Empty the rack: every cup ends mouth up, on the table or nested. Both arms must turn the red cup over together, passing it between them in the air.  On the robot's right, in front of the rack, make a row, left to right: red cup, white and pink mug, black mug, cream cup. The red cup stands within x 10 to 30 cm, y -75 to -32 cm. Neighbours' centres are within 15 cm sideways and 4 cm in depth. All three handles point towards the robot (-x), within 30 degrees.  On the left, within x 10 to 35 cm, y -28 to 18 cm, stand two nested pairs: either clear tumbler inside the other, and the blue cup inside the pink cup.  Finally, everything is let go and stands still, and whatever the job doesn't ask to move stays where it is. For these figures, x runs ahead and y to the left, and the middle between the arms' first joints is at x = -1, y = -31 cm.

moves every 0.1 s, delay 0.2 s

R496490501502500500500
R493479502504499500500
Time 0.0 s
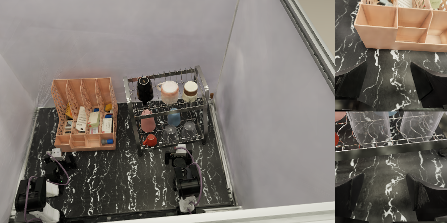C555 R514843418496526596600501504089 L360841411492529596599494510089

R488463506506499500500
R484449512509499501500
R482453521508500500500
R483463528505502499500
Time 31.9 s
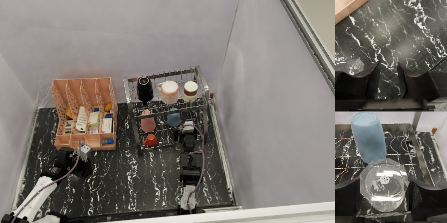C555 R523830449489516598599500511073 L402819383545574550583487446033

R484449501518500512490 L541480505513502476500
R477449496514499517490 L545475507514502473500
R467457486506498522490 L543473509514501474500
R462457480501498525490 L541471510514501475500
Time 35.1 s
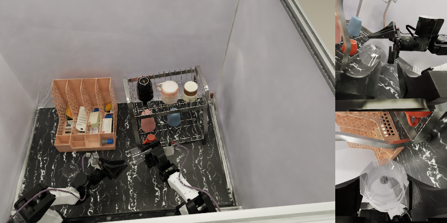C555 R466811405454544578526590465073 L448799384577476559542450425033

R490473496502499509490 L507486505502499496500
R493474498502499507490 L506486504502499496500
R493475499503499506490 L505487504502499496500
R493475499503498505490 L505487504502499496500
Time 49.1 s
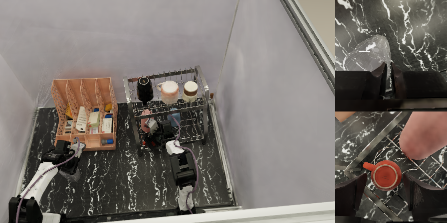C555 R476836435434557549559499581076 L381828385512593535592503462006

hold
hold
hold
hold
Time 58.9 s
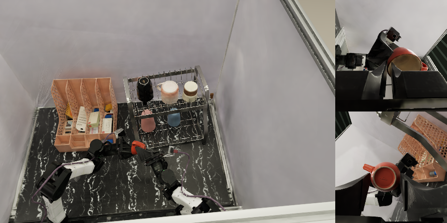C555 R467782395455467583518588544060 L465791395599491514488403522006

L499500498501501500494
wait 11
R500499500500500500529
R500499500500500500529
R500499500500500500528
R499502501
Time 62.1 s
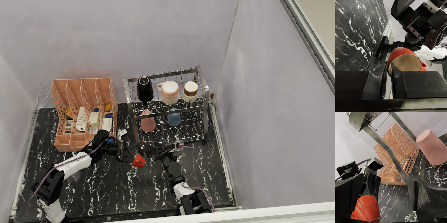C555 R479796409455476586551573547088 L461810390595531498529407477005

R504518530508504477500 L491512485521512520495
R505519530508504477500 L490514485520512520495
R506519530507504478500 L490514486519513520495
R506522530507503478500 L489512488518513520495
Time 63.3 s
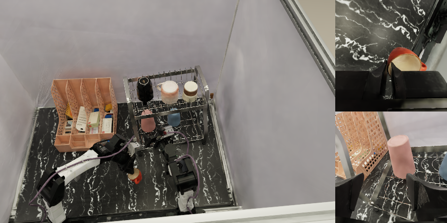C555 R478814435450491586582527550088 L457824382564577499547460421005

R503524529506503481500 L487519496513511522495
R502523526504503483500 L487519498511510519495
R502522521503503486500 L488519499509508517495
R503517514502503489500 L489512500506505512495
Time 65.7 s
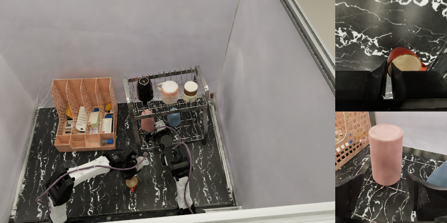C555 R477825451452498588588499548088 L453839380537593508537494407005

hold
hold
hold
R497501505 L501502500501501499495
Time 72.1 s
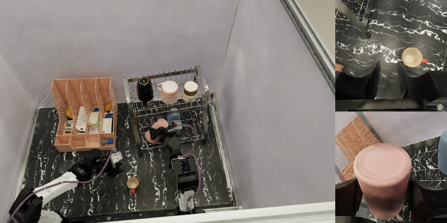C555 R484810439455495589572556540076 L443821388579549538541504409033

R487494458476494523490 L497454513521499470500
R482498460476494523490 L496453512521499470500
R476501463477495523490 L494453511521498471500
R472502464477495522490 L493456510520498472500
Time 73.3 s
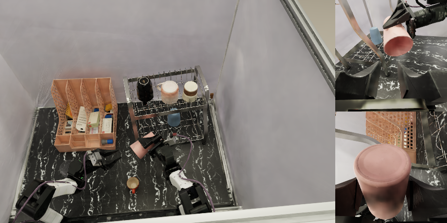C555 R467804414445513582528596504076 L440801397587483547549514414033

R494494490493502510490 L497493501501498495500
R495494490494502509490 L498495501501498496500
R495493490495501508490 L498495502500498496500
R494493490495501508490 L499495502500498496500
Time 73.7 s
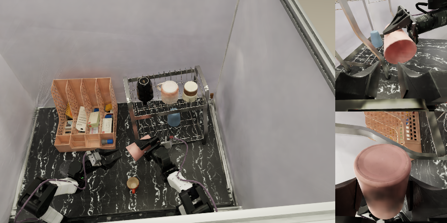C555 R463804411444515581521598496076 L440801397586479546549515414033

R494492490495500508490 L499494503500498496500
R495492491496500507490 L499493504501498496500
R497491493498501506490 L499491503501498496500
R499490495499501505490 L499490503501498496500
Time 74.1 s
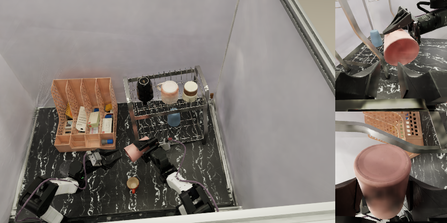C555 R461805409443517580516598491076 L440802397586480546549514414033

R500489496500501505490 L499489503501498496500
R501489496501500504490 L499489502501498496500
R501489496501500504490 L499489502501498496500
R501489496502500504490 L498490502501498496500
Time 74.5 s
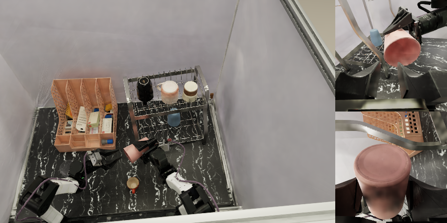C555 R460805409443518580515598488076 L440802397587480546549514414033

R501490496502500503490 L499490502502498496500
R500495497 L499492501502499497500
L500495500
R500503499
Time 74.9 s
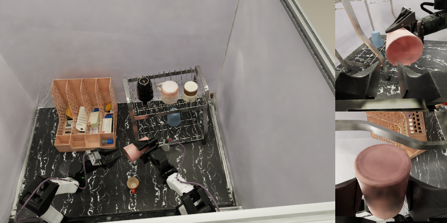C555 R460802408443515581512599490076 L440800398585478547551513415033

R500503500
R500502500 L500502500
L500503500
L500503500
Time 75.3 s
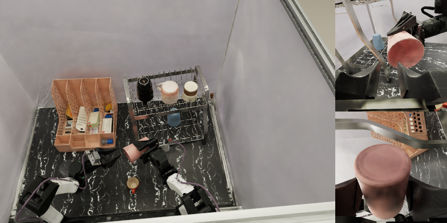C555 R460802408443515581511599489076 L440799398585476547551513415033

L500503500
L500502500
L500503500
L500502500
L500502500
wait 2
L506502504
L512502508500500499500
L516501512
L516498512
L512494511
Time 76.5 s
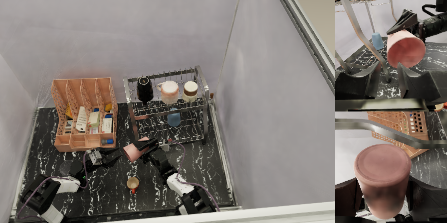C555 R460802408443515581511599490076 L442800399585477547550513415033

L509493509502498499500
L505496506
L505499506
L505500507
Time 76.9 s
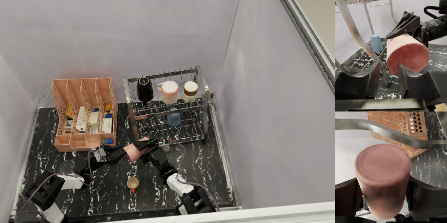C555 R460802408443515581511599490076 L446799402585475546550512414033

L507500508
L508501508
L506502507
L504502505
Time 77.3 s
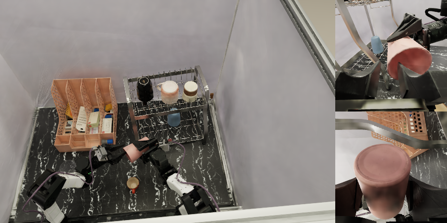C555 R460802408443515581511599490076 L448799403585474546550513414033

L501503504
L500503503
L500502503
L500502503
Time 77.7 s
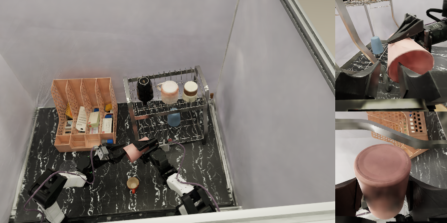C555 R460802408443515581511599490076 L449799404585474546550512414033

L501502502
hold
hold
hold
L499499501500500499466
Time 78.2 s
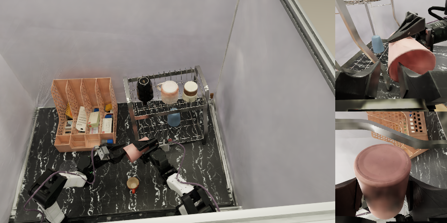C555 R460802408443515581511599490076 L449799405585476547551513415033

L500499500500500499466
L500499500500500499478
L499499500500500499495
L499499500500500499495
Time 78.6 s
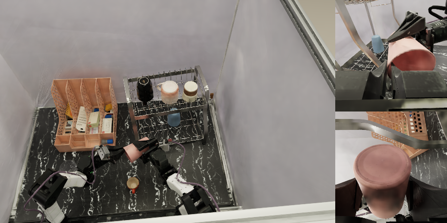C555 R460802408443515581511599490076 L449799405585476547551513415005

L499499500500500499495
hold
hold
hold
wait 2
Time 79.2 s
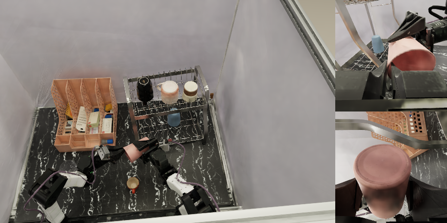C555 R460802408443515581511599490076 L449800405585476547551513415005

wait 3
R500500499500500500514
R500500499500500500513
R500500499500500500513
L500498499
R505500493 L497498498
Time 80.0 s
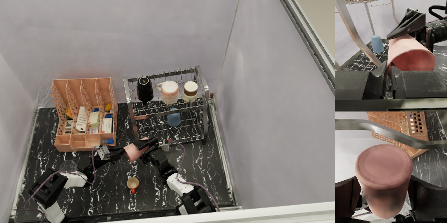C555 R460802408443515581511599490087 L449800405585476547551512415005

R510499487 L495498496
R521500481501500497500 L490500495499499503495
R529503479501500494500 L486501494498500506495
R534510489504501488500 L480504495494500512495
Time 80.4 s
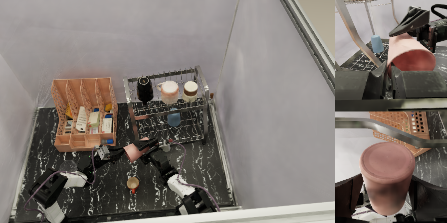C555 R461800406443513581510599491088 L449800405585475547551512415005

R537515501506501483500 L477507497491500517495
R534525510506500478500 L477511496489501520495
R531532513506499476500 L480516494487502522495
R526530514507498476500 L481519494486503523495
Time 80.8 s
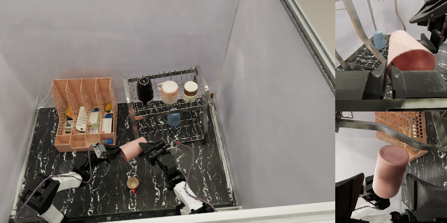C555 R471798403446509584516599499088 L443798405585483550552511416005

R524528516508497476500 L482518494485503523495
R522523520510497476500 L481516493486504523495
R521517524513497477500 L481516492485504523495
R520513529515496477500 L480516491485504524495
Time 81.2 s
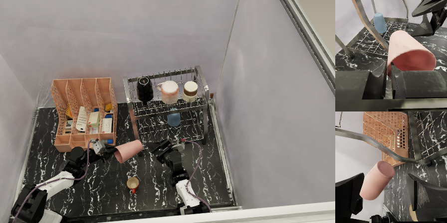C555 R481805408450516585536593504088 L437801405585506552552509415005

R520508533517496477500 L479516490484504524495
R522502537520496476500 L476516488484504525495
R523496539522496475500 L474515487483504525495
R525495540523496474500 L471518487482504526495
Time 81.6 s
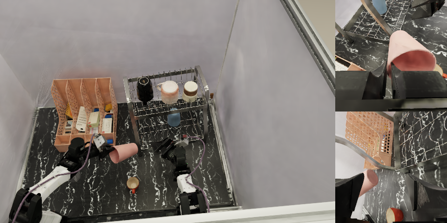C555 R487814416452520585554583511088 L432804406581529550550508414005

R526497540522497474500 L469522486480504527495
R527499539522497474500 L467526484478504528495
R527501538521497474500 L466526482478505527495
R527502539521497474500 L466523481478505527495
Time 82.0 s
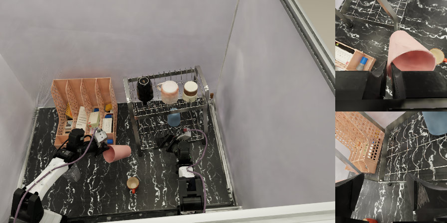C555 R495817427454517587571567524088 L425804407573552545549508413005

R527501540521497473500 L465520480478505526495
R528501540521497474500 L465517480478505526495
R529502540521497474500 L464514479478505525495
R530502540520497475500 L463512478477505525495
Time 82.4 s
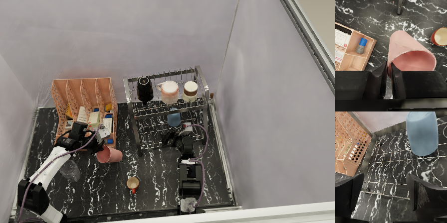C555 R502821437455515588583545534088 L417809408557574534547504412005

R529503538519497476500 L463511476478505523495
R521499528515498482500 L471509475481505518495
R518499525513498484500 L474512474482505515495
R515499522511498486500 L477512475483505513495
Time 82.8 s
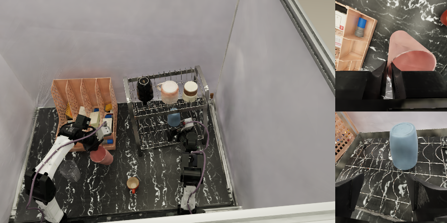C555 R510825448456511589589520541088 L409812409539589522546502411005

R516500524510498487500 L479512478485505512495
R516502520508499490500 L482510480487505509495
R512501514506500493500 L487509481489505506495
R508499510504500496500 L491507482491504504495
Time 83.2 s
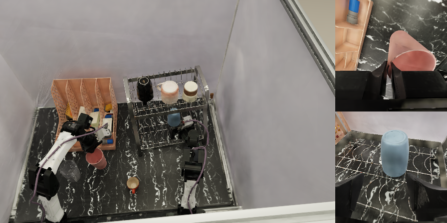C555 R513826454455508589589505545088 L404816407528595512545498411005

R505498509503500497500 L494508483492504502495
R505497509 L495510483493504501495
R504499509 L496512483492504501495
R504500508 L496515483492504501495
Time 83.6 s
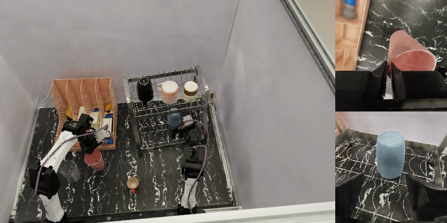C555 R514826456455506589589500545088 L402818406525596510544498410005

R503501508 L496512484493503501495
R504501507 L496510484493503501495
R504501507 L496508483493503500495
R505501506 L497505484493503500495
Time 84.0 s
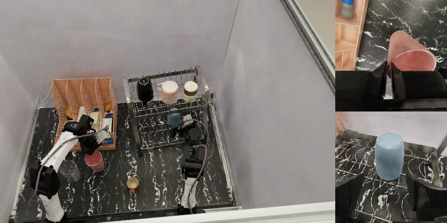C555 R514826457455506589589500545088 L402820406524597510544498410005

R505500506 L497505483493503500495
R505500505 L497504483493503500495
R504500505 L497504483492503500495
R503501504 L497503483493503500495
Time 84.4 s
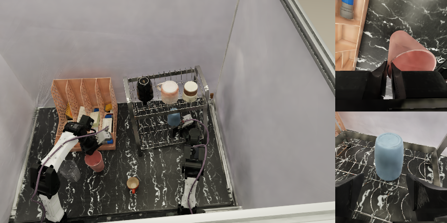C555 R514826457455506589589499545088 L402821406524597510544498410005

R502503502 L498501486494503500495
R502504501 L499501488495502499495
R501503500 L501500492497501499495
R501502500 L501499496
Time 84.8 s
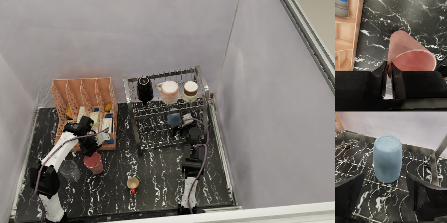C555 R515825459455505589589498545088 L401822404523597506542496410005

R501501499 L501499498
L501498500
L501498501
L501498501
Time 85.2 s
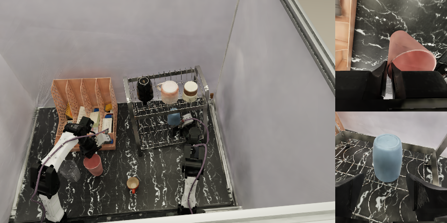C555 R515826459455506589589499545088 L401822402524597503542493409005

L501498501
L500498501
L500498501
L500498501
L500498501
L501498501
R498501505 L500500501
R496503510 L500503500501499500495
R492504518 L500506500
R488507524500500501500 L500508500501498501495
R486509526 L501509503
